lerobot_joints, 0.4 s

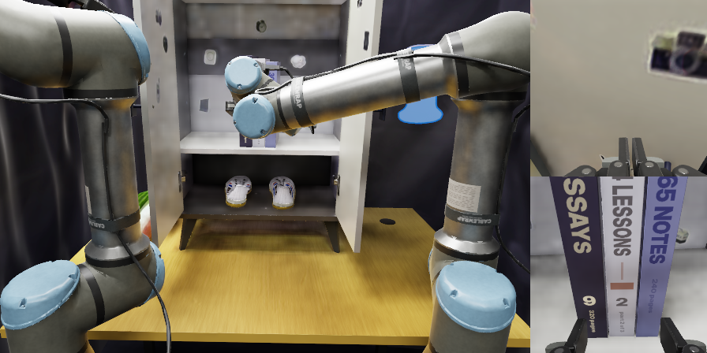R joints -20 -91 -105 -42 28 55, 533 14 445, 92 -9 -38, -10 -100 0, 63. L joints -42 -90 -48 -175 45 142, 398 316 668, 20 -84 -50, -97 -23 0, 6. Camera -560 -1 585, 96 -1 -28, -1 -100 1
{"right_j1.pos": -20.2, "right_j2.pos": -91.1, "right_j3.pos": -105.0, "right_j4.pos": -41.7, "right_j5.pos": 27.9, "right_j6.pos": 54.9, "right_grip.pos": 71, "left_j1.pos": -42.2, "left_j2.pos": -89.8, "left_j3.pos": -47.7, "left_j4.pos": -174.6, "left_j5.pos": 44.5, "left_j6.pos": 142.2, "left_grip.pos": 7}

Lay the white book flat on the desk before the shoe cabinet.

{"right_j1.pos": -21.9, "right_j2.pos": -93.7, "right_j3.pos": -105.4, "right_j4.pos": -33.4, "right_j5.pos": 27.2, "right_j6.pos": 49.4, "right_grip.pos": 71, "left_j1.pos": -42.2, "left_j2.pos": -89.8, "left_j3.pos": -47.7, "left_j4.pos": -174.6, "left_j5.pos": 44.5, "left_j6.pos": 142.2, "left_grip.pos": 7}
